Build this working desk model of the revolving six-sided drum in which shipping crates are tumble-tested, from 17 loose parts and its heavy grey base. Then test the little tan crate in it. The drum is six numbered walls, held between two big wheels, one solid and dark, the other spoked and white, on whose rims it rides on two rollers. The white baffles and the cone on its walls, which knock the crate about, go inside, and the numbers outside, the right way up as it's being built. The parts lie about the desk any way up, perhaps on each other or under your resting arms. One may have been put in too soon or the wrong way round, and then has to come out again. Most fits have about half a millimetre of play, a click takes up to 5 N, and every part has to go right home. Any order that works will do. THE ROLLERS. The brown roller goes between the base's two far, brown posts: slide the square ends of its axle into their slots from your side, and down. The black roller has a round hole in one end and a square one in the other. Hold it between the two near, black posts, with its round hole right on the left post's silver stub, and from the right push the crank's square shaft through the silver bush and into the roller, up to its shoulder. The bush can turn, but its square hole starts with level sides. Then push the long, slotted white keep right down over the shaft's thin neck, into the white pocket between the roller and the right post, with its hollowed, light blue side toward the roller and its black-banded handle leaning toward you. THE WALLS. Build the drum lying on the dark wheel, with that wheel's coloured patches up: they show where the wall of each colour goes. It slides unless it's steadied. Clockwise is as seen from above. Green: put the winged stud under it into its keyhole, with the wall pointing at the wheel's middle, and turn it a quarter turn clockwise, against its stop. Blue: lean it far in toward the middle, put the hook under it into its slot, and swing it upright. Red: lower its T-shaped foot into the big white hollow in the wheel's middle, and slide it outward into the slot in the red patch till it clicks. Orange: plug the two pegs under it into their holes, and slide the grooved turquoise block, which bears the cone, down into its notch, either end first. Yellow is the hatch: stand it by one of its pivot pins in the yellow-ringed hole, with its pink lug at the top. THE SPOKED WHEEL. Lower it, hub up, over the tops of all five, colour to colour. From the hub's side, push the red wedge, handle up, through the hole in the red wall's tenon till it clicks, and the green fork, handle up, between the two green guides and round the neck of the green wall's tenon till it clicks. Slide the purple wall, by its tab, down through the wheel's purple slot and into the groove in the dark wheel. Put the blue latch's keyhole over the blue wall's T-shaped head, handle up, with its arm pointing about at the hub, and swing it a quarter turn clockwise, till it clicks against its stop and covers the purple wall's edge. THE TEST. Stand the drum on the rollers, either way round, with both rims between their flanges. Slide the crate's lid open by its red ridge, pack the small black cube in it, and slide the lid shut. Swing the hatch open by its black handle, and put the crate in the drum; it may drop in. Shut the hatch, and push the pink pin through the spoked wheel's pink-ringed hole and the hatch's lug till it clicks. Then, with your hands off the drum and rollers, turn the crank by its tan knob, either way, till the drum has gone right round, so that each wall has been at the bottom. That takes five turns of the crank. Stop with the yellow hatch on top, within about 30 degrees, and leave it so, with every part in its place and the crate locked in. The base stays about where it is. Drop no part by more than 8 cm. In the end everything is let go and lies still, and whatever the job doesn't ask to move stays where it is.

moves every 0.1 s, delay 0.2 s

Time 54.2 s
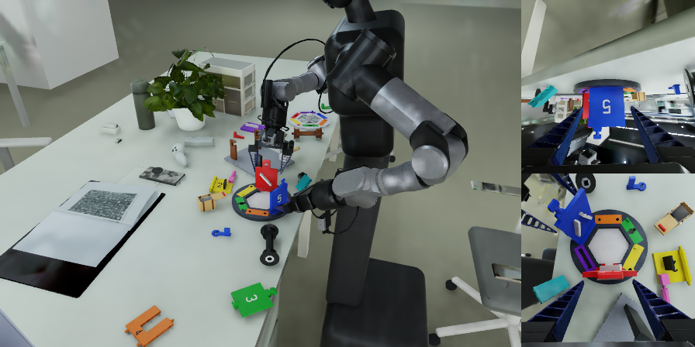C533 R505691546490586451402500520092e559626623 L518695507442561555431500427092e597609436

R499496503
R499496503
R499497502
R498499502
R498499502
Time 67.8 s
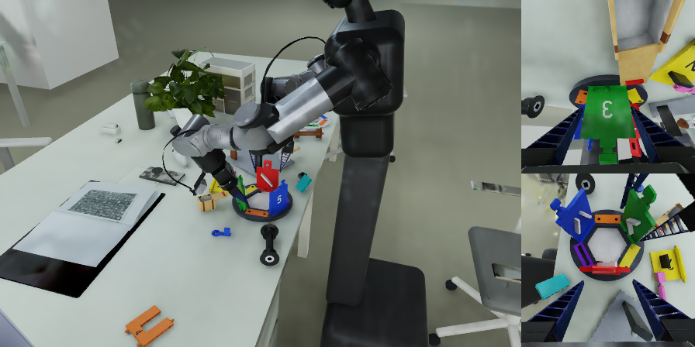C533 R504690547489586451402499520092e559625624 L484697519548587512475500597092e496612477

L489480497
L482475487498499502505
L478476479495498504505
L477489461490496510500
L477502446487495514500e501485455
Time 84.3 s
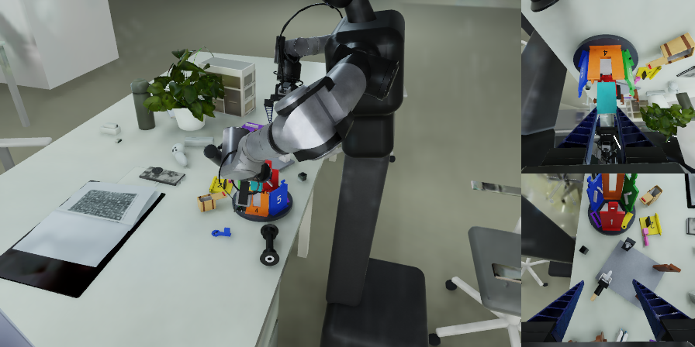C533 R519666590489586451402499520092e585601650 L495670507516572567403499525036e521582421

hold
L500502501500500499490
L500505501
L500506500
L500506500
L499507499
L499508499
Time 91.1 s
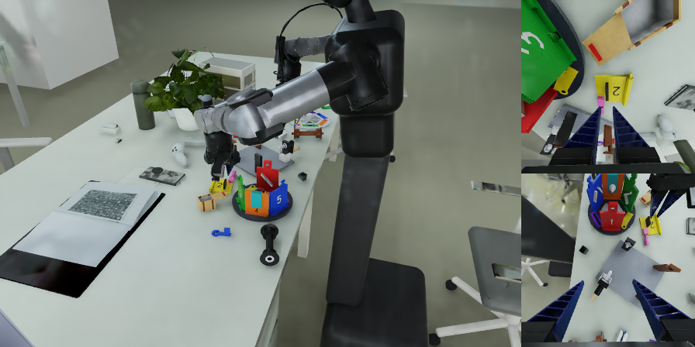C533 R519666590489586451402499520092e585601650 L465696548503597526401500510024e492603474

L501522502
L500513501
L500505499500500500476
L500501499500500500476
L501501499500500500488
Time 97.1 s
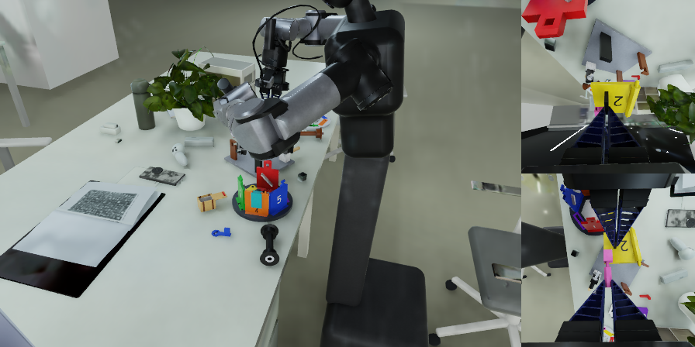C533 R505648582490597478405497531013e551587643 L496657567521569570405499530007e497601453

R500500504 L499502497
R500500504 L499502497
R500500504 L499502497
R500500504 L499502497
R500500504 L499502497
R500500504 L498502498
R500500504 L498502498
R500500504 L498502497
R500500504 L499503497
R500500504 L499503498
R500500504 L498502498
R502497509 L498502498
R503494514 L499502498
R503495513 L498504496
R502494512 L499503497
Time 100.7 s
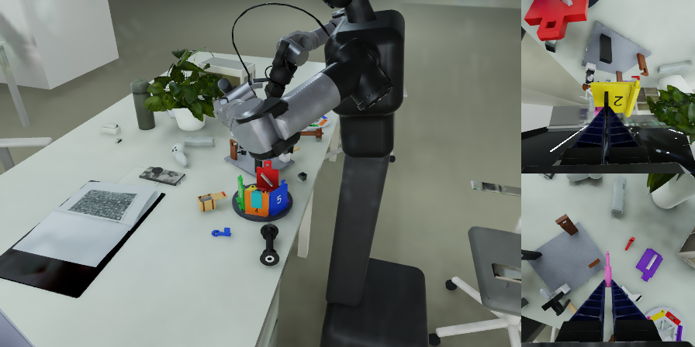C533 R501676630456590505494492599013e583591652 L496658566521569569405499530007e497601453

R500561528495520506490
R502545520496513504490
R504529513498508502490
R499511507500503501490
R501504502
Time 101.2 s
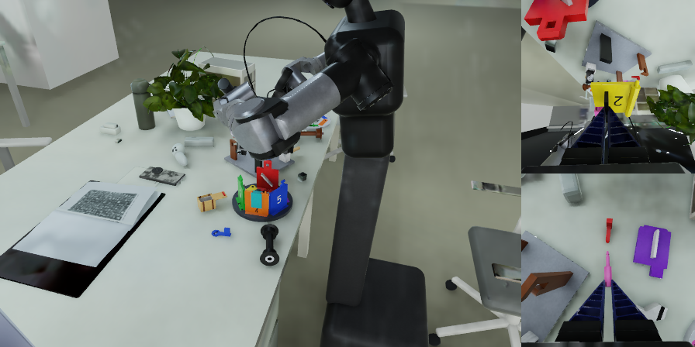C533 R500700641450586512523500597013e588605648 L496658566521569569405499530007e497601453

hold
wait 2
R500504501500500500508
R500508501
R500510500
R500509500
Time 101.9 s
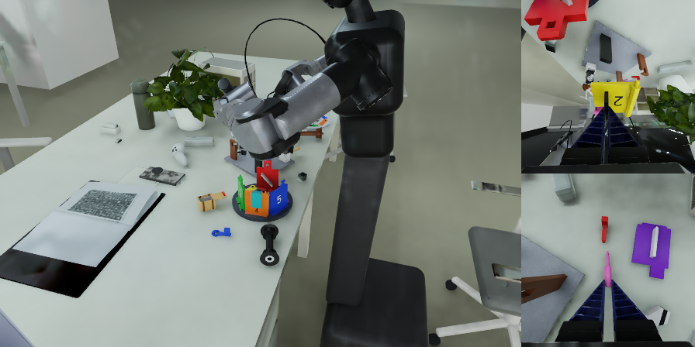C533 R500702642450586512524500597014e588607647 L496658566521569569405499530007e497601453

R500506500
R500503500500500500518
R500501500500500500518
R500500500500500500512
hold
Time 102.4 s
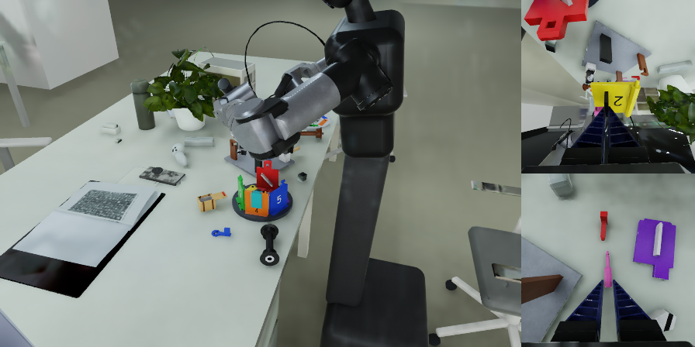C533 R500705642450586512524500597030e588608646 L496658566521569569405499530007e497601453

hold
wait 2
R503495499
R506490498
R507487499
R507486499
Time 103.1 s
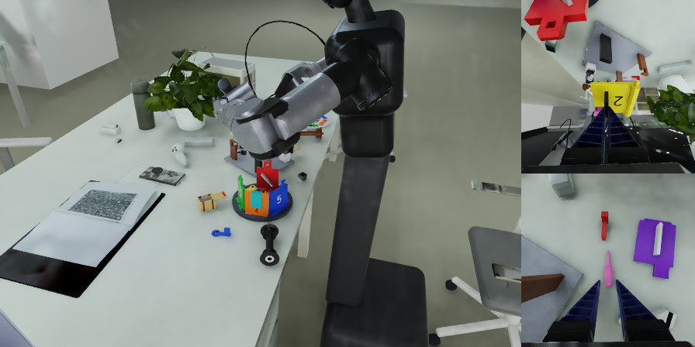C533 R502703641450586512524500597031e589607647 L496658566521569569405499530007e497601453

R507486498
R506490499
R502495500
hold
hold
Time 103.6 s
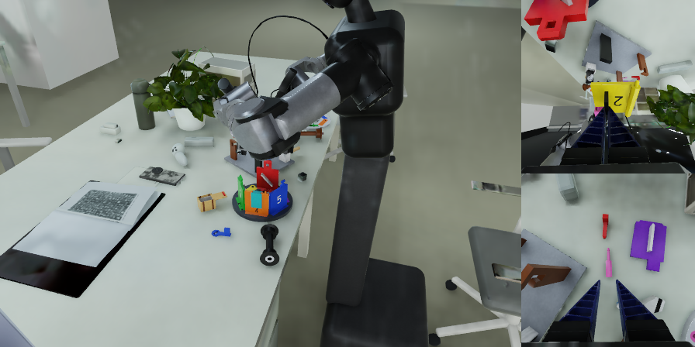C533 R504698641450586512524500597031e591603649 L496658566521569569405499530007e497601453

hold
R499488495493506500494 L498512496493497504493
R498477490487511500494 L496523491487494508493
R494463486481517500500 L499515494491497506494
R494456481476520499500 L502504498497500502494
R492459481475521498500
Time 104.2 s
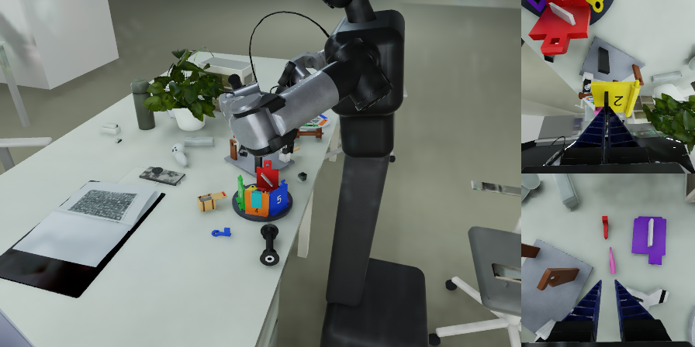C533 R505691636453588503539517590026e592599650 L495664564512578561403496525007e496599454

R493468482475522496500
R493479482476522494500
R493485484476522493500
R494489481476523491500
R494491482477523490500e494515495
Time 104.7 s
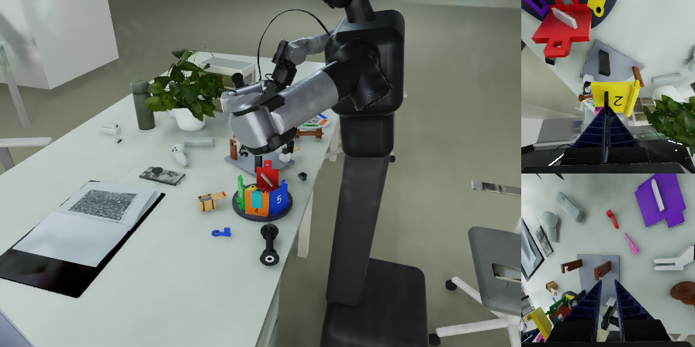C533 R502676625458588480572546552026e590594652 L495663564512578561403495525007e495599455

R493491481477522489500e492517495
R494492481477522487500
R494492482478521485500
R494492481478520484500
R494492481479520483500
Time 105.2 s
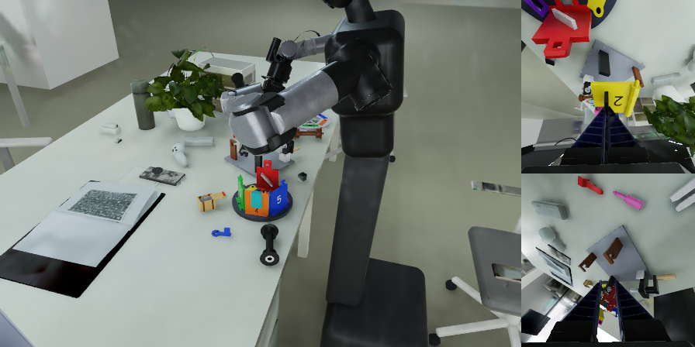C533 R500671614466584458593536498026e586599650 L495663564512578561403495525007e495599455

R495494480479520481500
R495494480480519480500
R496495480481518479500
R495494479481518478500
R495495479482517476500
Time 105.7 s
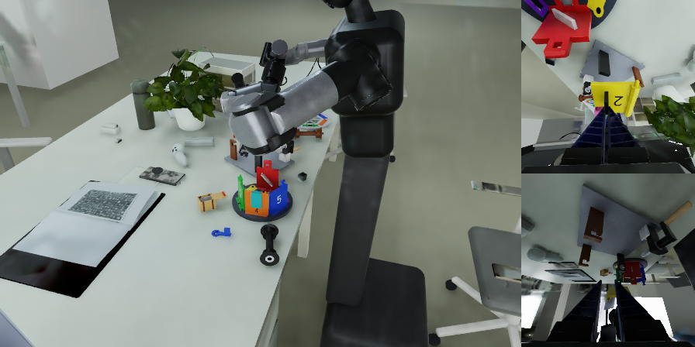C533 R497667604476575438590494457026e579604648 L495663564512578561403495525007e495599455

R496495480483516475500
R496494480483515475500
R496495480484514473500
R495495480485513472500
R495494479486512472500
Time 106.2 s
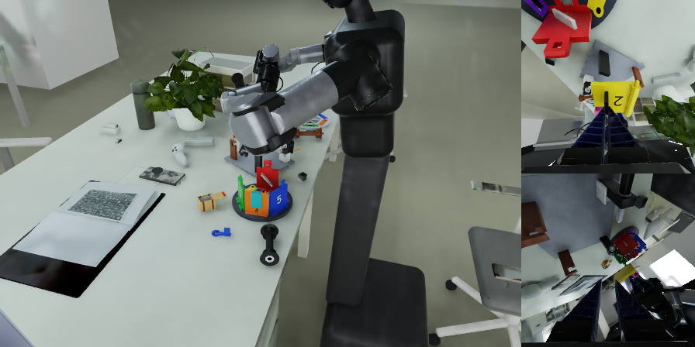C533 R495664593487561422559441444026e570608644 L495663564512578561403495525007e495599455

R496495479486511471500
R496495480487509470500
R496495480488509469500
R496496486492506479500
R498499492496503488500
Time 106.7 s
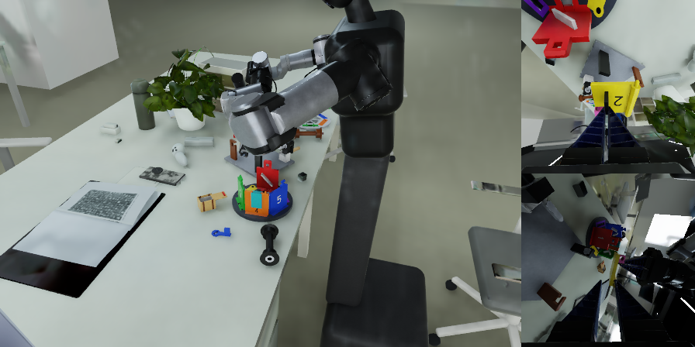C533 R493660582499544410506410456026e561610639 L495663564512578561403495525007e495599455

R499499497498501494500
Re499504496
hold
hold
hold
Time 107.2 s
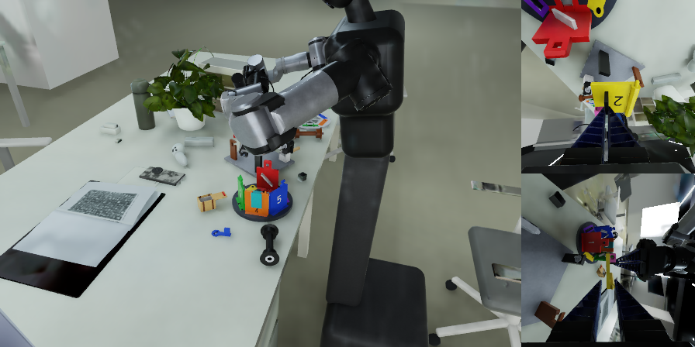C533 R493659580502540408495409460026e557611636 L495663564512578561403495525007e495599455

hold
R500503496
R501505492
R502505491501500499500
R502504492
R501503493
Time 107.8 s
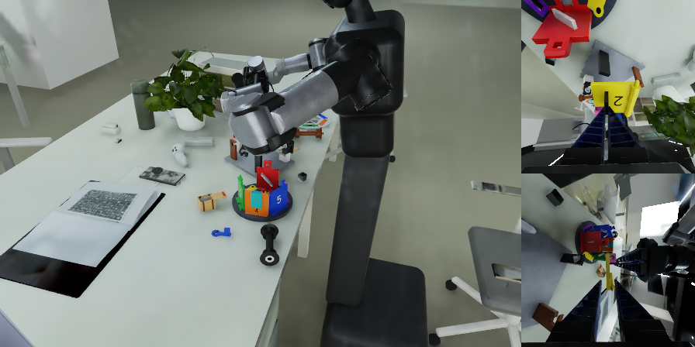C533 R493661578502540409494409460026e557612635 L495663564512578561403495525007e495599455

R501503495
R501503494
R501503494
R501503494
R501503495
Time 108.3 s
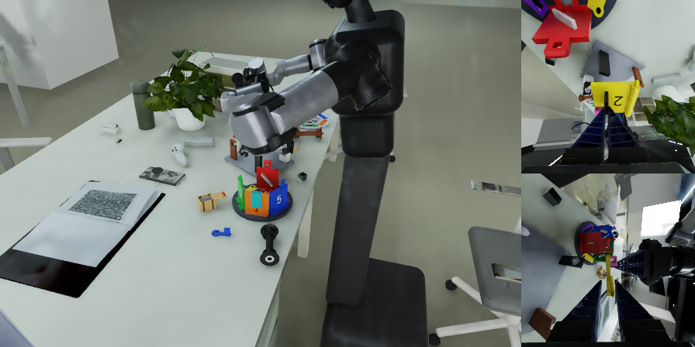C533 R493662575502541409494409459026e558613635 L495663564512578561403495525007e495599455

R501502495
R501502495
R500502495
R500502496
R501502496
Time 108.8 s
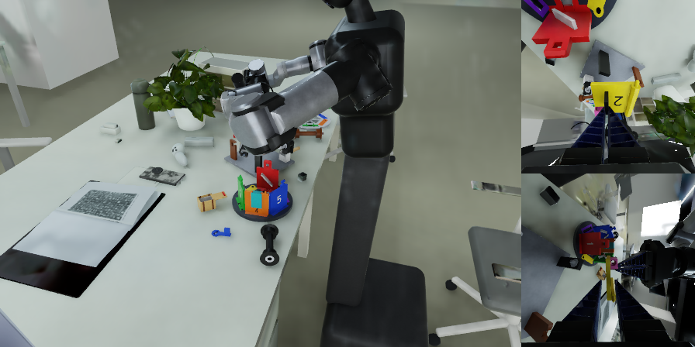C533 R493663573502541409494409459026e558614634 L495663564512578561403495525007e495599455

R501502496
R501502495
R500502495
R500502495
R501502496
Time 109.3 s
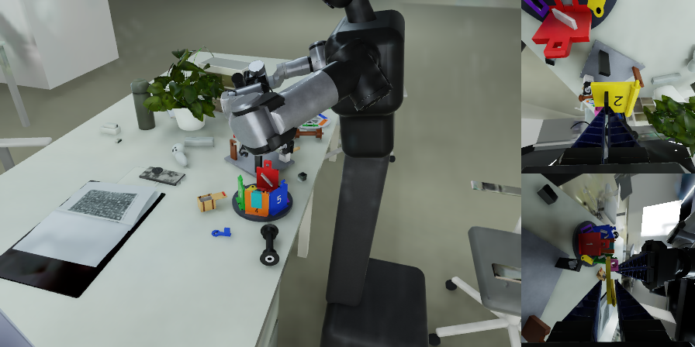C533 R493664572502541409494409459026e558615634 L495663564512578561403495525007e495599455

R501502496
R501502498500500500474
R500501499500500500474
R500500499501500500487
R500501499501500500493
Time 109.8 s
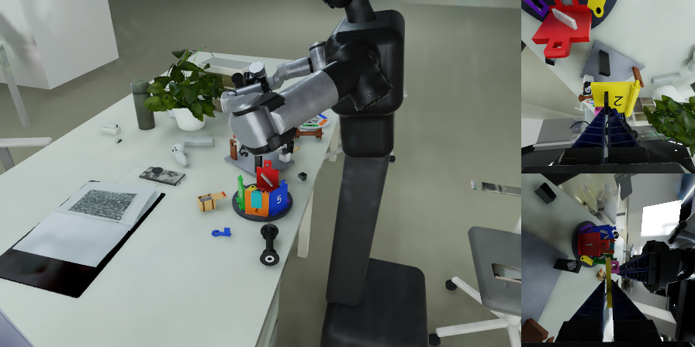C533 R493664570502541409494409459008e558615634 L495664564512578561403495525007e495599455

R500501500500500500493
R500500500500500500493
hold
hold
hold
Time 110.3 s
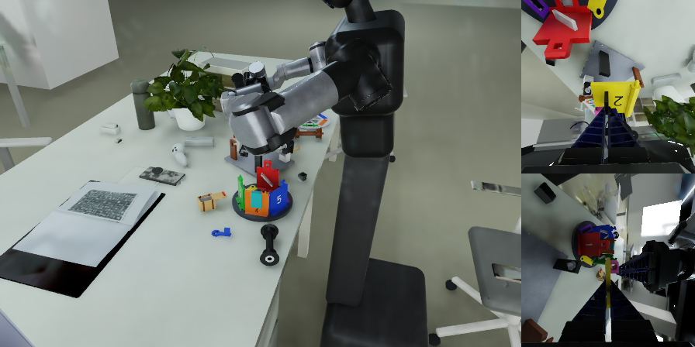C533 R493664570502541409494409459008e558615634 L495664564512578561403495525007e495599455

hold
L500500500500500500517
L500500500500500500517
L500500500500500500513
hold
hold
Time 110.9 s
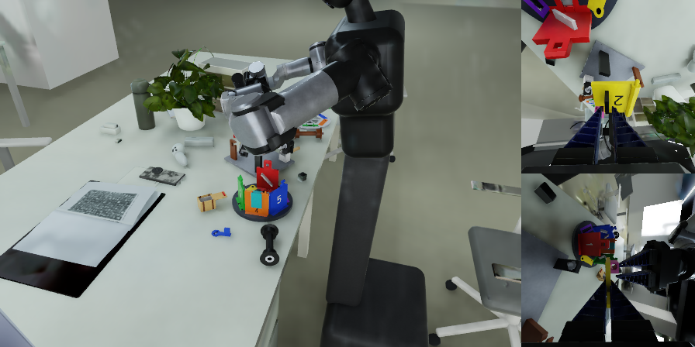C533 R493664570502541409494409459008e558615634 L495664564512578561403495525022e495598454

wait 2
L498491493
L497483486
L494479482
L496479483
L497487490
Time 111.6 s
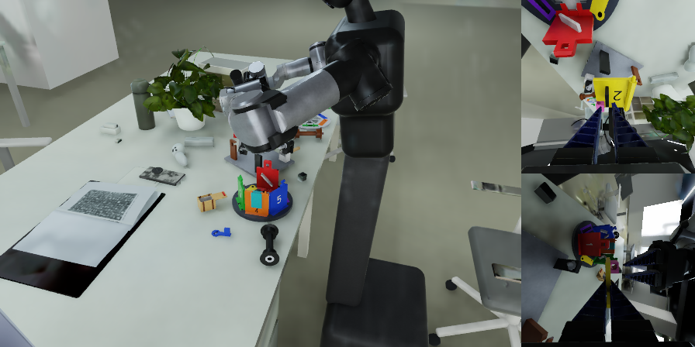C533 R493664570502541409494409459008e558615634 L494658560512578561403496525022e496595451

L499496497
hold
hold
hold
R499500498502497508493 L496503492500494494540
R499499495505494516493 L491506485500488488540
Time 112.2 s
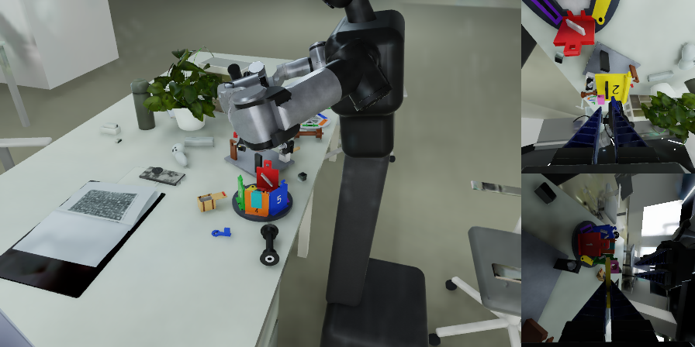C533 R493664570502541409494409459008e558615634 L493655558512578561403495525022e497592447

R496497492507490524493 L484511477499480482540
R495496491508487529493 L482512473498475479540
R495496490509486530493 L481514470498474477536
R495496490510485530493 L481513470499475476521
R495495490510484529493 L479514470498475476507
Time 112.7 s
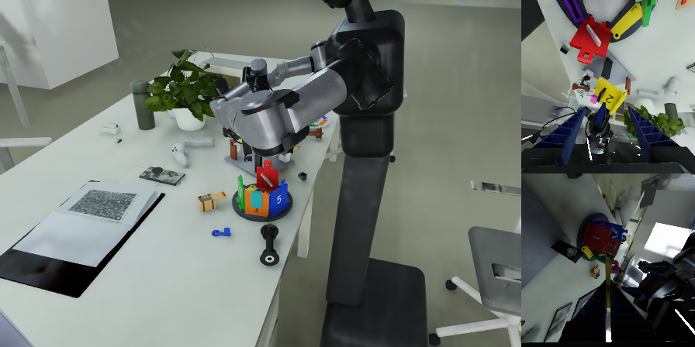C533 R492664567499553415540422451008e560615635 L488659547516574565404528491096e502592440

R495495490510483529493 L479514470497476476500
R494494490511482528493 L481514470497477476500
R494494490511481527493 L480514469497476476500
R495495489511480527493 L480513469497476475500
R495496489511479526493 L481513469497477474500
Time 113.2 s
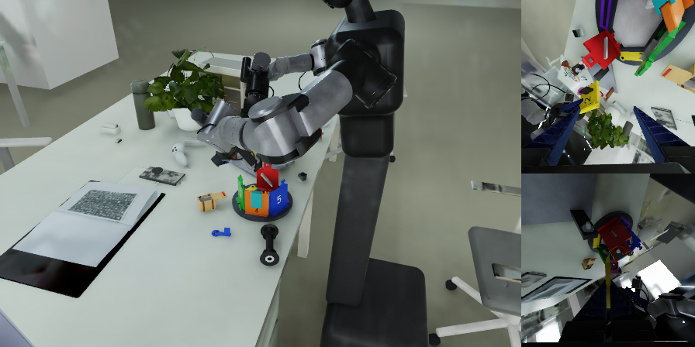C533 R490662562494566426585464461008e559613635 L479664533519569570437563455102e507593434

R495496489512478525493 L480514469497478474500
R495495488512478524493e488498494 L481514470496478474500
R496495487512477523493e487498493 L481514470496478474500
R495494487512476522493 L481514470496479474500
R495495488513475521493 L485511478497485481500
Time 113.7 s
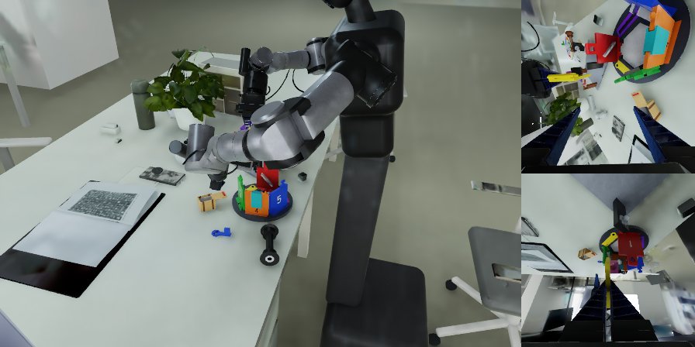C533 R488661557489578438599512497008e553611634 L470670518522563575495577437102e508596434

R496496488514475521493 L490507486498491489500
R496496489514474520493 L496503494499496495500
R497495488514473518493 L498502498
R496496488514473517493 L500501500
R496496488515472516493
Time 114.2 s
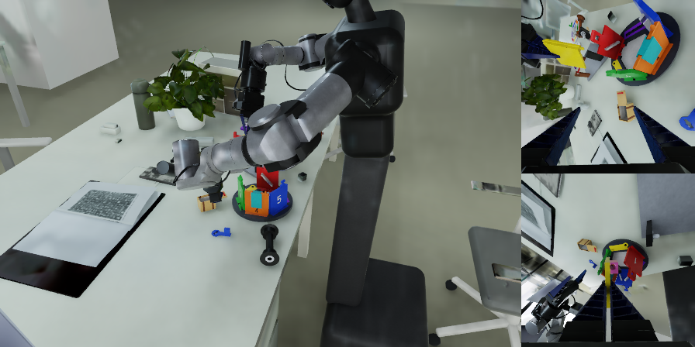C533 R486660553484586452579540547008e544606630 L466673511522561576519574436102e507598436

R496499489515472515493
R495501488515471514493e480492480
R496504489516471513493e480494477
R495505489516472512493
R495506490516472511493
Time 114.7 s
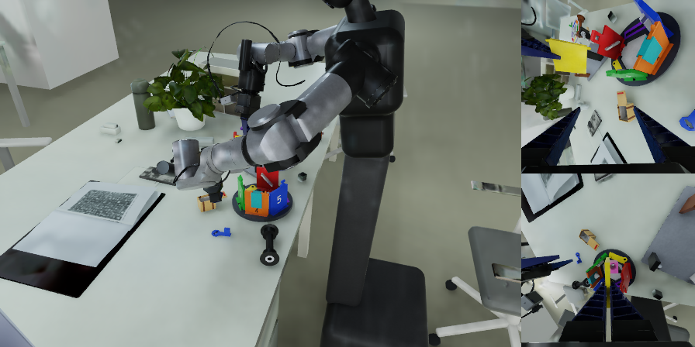C533 R485660547481593468531537588008e534601621 L466673511522561576520574436102e507598437

R495506490516471510493
R495513490516471508493
R495521490517471507493
R497543493514477505493
R497560495510483504493
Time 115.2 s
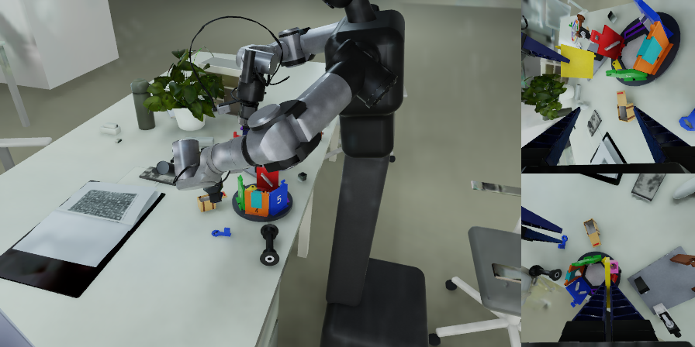C533 R483666542477596484476510597008e527598609 L466673511522561576520574436102e507598437

R500550499506491501493
R501530500503496500493
R498511500e503509495
R500504499
R499499498
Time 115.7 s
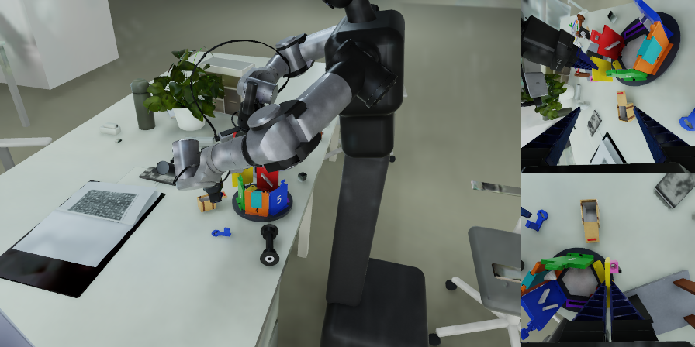C533 R482686542476597490460499592008e526603601 L466673511522561576520574436102e507598437

R498499498
R498499499
R498499499
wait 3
R501500498
R503499496
R504499495500500501493
R504499495
R504503497
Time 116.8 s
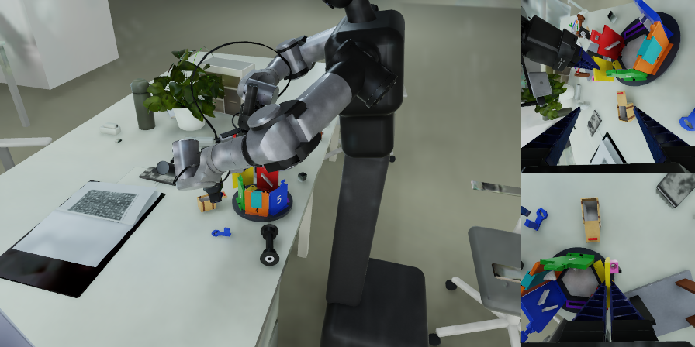C533 R482685540475596490461499592008e527604600 L466673511522561576520574436102e507598437

R503505500
R502505500
R501505501
R501504500
R501505501
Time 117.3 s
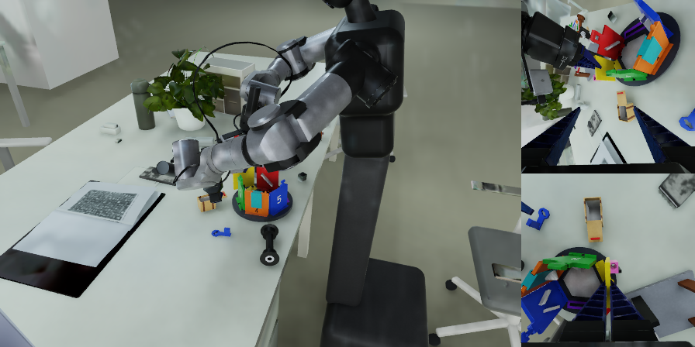C533 R483686539475596490460499592008e527605600 L466673511522561576520574436102e507598437

R501505500
R501506501e499497501
R502506501e498496501
R504507502
R504508502
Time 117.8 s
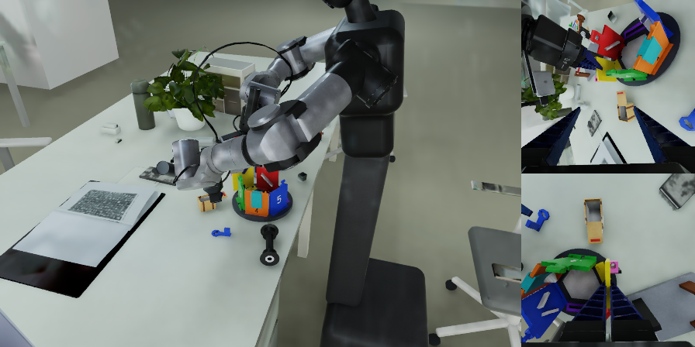C533 R482687539474596489460499592008e526605600 L466673511522561576520574436102e507598437

R505509503
R506509503
R507509503
R507508503
R508508504
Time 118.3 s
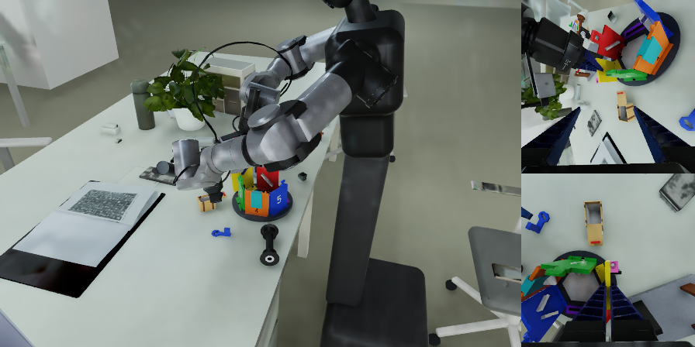C533 R481687538473596489460499592008e526604599 L466673511522561576520574436102e507598437

R508508504
R508508504
R508508504
R508508504
R508508504
R508508504
R508508504
R508508504
R508508504
R508508504
R508505504
R509503504
R508503504
R503502502
R502504502
R502506502
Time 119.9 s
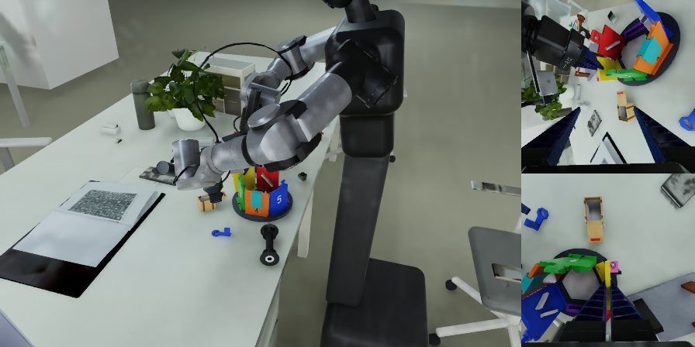C533 R483688539474596489460499592008e526604600 L466673511522561576520574436102e507598437

R503507502
R503506502
R503505502
R504505502
R503505502
R503505502
R503505502
R503505502
R503505502
R503505502
R503505502
R503505502
R503505502
R503505502
R503501502
R503497502
R503493502
R501490502
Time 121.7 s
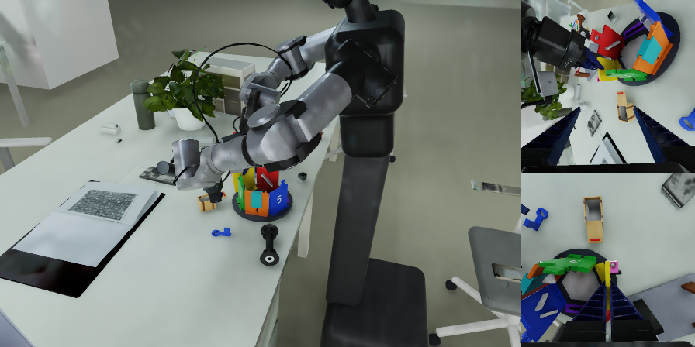C533 R483688539475596490460499592008e526604599 L466673511522561576520574436102e507598437

R500493501
R500497501
hold
hold
R501500501497502506493
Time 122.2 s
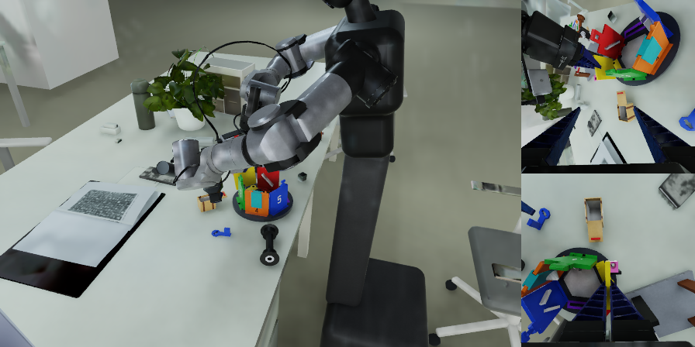C533 R483685539475596490460499592008e526604601 L466673511522561576520574436102e507598437

R502500502495503512493
R507505501497501507493
R507506498
R501505499
R502504499
R501505500
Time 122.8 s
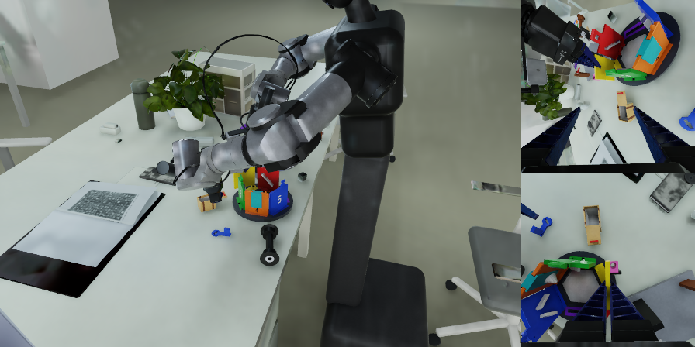C533 R483686540465593487463499593008e529605606 L466673511522561576520574436102e507598437

R501505500
R501506500
R502506500
R503507501
R501506501
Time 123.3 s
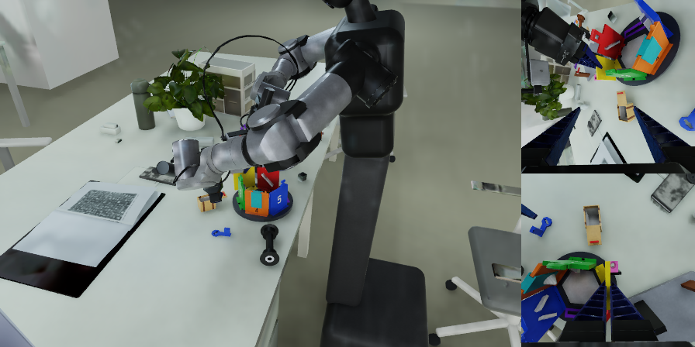C533 R483687539465593487463499593008e529606605 L466673511522561576520574436102e507598437

R501506501
R501505501
R501504501
R501503501
R501503501
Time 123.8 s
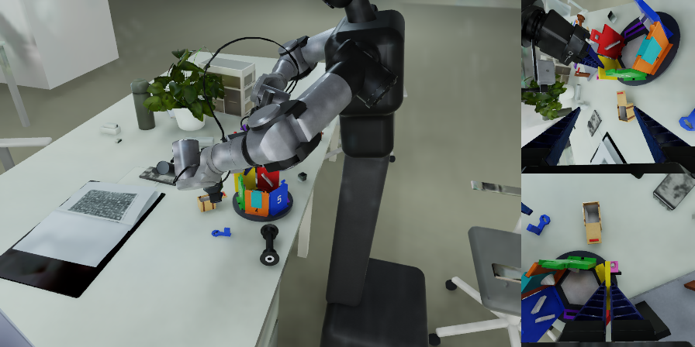C533 R483689539465593486463499593008e529607605 L466673511522561576520574436102e507598437

R501503501
R501503501
R501503501
R501503501
R501503501
R501503501
R501503501
R501503501
R501503501
R501503501
R501503501500500500515
R501503501500500500515
R502503501501500500512
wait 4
